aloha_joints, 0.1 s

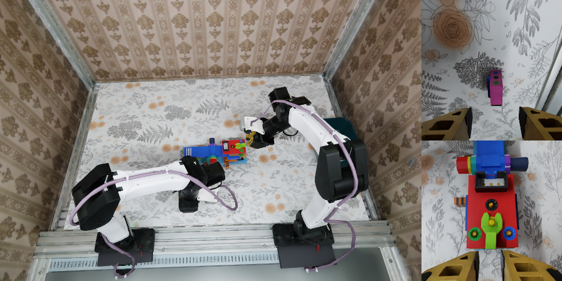R joints 9 98 73 -57 -38 -76, 309 -141 140, 0 62 -79, 100 1 1, 19. L joints -68 95 63 -66 -4 22, 117 87 73, 0 17 -99, -100 -6 -1, 39. Camera -138 -9 939, 49 1 -87, -3 -100 -2
[-1.180, 1.660, 1.101, -1.159, -0.076, 0.387, 0.42, 0.157, 1.704, 1.281, -0.993, -0.659, -1.335, 0.21]

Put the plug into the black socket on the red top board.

[-1.181, 1.656, 1.092, -1.144, -0.075, 0.385, 0.42, 0.157, 1.704, 1.281, -0.993, -0.659, -1.335, 0.20]
